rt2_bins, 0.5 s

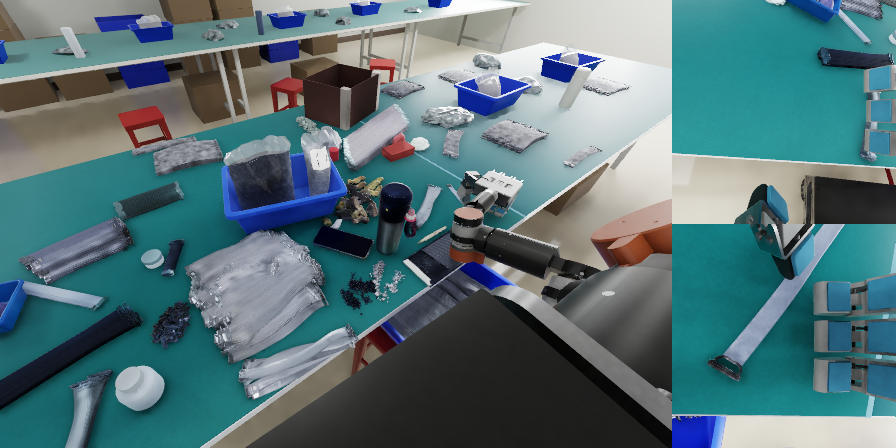R 504 -823 15, 5 4 -100, 32 95 5, 13, tips -98 -71 132, -87 -92 122, -62 -109 119, -37 -124 115. L 289 569 192, 30 18 -94, 68 -73 7, 101, tips -103 47 144, -131 166 143, -104 184 141, -72 195 139. Base. Head -32 44. Camera 119 -31 649, 61 -38 -69, -53 -85 1

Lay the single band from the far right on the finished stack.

0 128 128 125 128 128 128 229 128 128 128 128 128 128 128 128 128 128 128 128 128 128 128 128 128 128 75 128 128 128 128 129 128 128 128 128 128 128 128 128 128 128 128 128
